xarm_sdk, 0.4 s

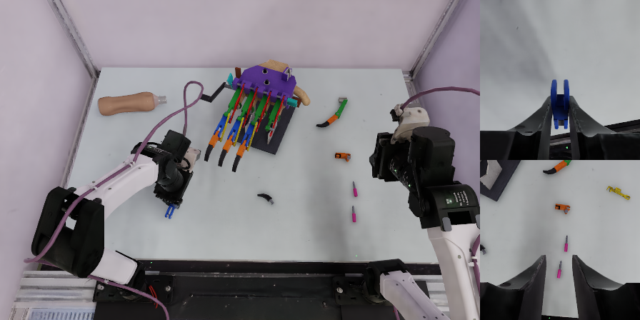R 242 -283 267, 83 7 -55, 9 -100 0, 28. L 224 219 52, 18 -6 -98, -35 -94 -1, 15. Camera -174 18 958, 51 2 -86, 2 -100 -1
right.set_servo_cartesian([241.7, -283.2, 267.4, 179.8, -56.5, 5.2])
right.set_gripper_position(277)
left.set_servo_cartesian([224.2, 218.8, 52.2, -179.4, -11.1, -20.7])
left.set_gripper_position(151)

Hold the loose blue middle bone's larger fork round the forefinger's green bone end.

right.set_servo_cartesian([240.7, -190.6, 264.7, 180.0, -53.1, 11.6])
right.set_gripper_position(285)
left.set_servo_cartesian([201.2, 206.5, 49.8, -195.4, 2.1, 5.6])
left.set_gripper_position(0)
